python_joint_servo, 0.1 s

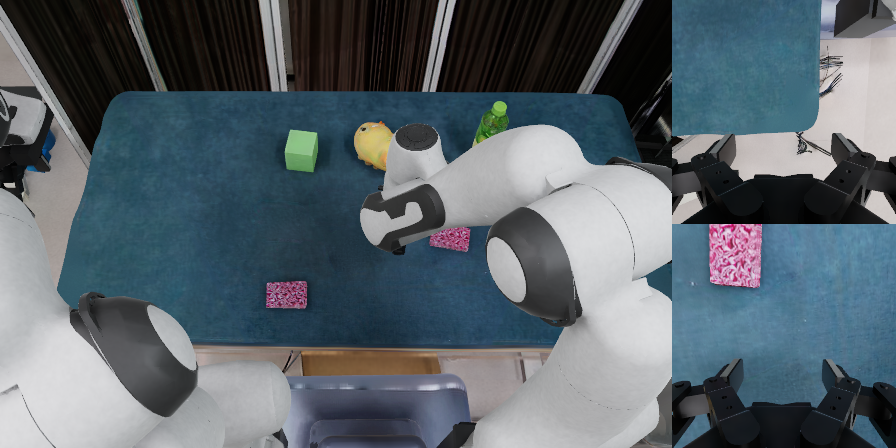R joints 23 10 1 -143 -1 152 75, 430 -55 90, 0 -1 -100, -100 8 0, 71. L joints 11 -25 28 -127 11 104 78, 313 553 391, -1 -2 -100, -100 -3 1, 85. Camera -165 51 1151, 50 2 -87, 5 -100 0
right.servo_j([0.410, 0.176, 0.015, -2.489, -0.022, 2.659, 1.315])
right.gripper.move(0.071)
left.servo_j([0.195, -0.432, 0.492, -2.225, 0.193, 1.815, 1.358])
left.gripper.move(0.085)

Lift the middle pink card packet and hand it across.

right.servo_j([0.358, 0.206, -0.003, -2.481, 0.007, 2.685, 1.235])
